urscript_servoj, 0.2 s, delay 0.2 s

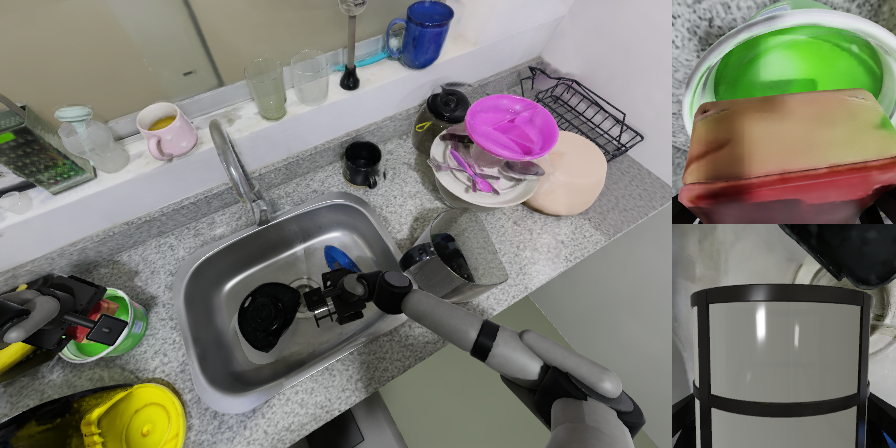R joints -11 56 -32 -109 -8 23 -58, 415 -181 102, 5 42 -91, 99 -10 0, 84. L joints -84 12 -113 -26 0 -32 -46, 580 272 290, 20 24 -95, -70 71 3, 68. Camera 276 -129 833, 42 -20 -89, -45 -89 -1
servoj([-0.1976, 0.9835, -0.5500, -1.9078, -0.1343, 0.3932, -1.0171]) # right
rq_move(17) # right
servoj([-1.4660, 0.2051, -1.9719, -0.4578, 0.0073, -0.5582, -0.8081]) # left
rq_move(61) # left

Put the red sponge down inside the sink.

servoj([-0.2375, 1.0195, -0.5320, -1.9559, -0.0901, 0.4291, -1.0509]) # right
rq_move(131) # right
servoj([-1.5219, 0.2101, -1.9689, -0.5074, 0.0527, -0.5464, -0.8674]) # left
rq_move(175) # left
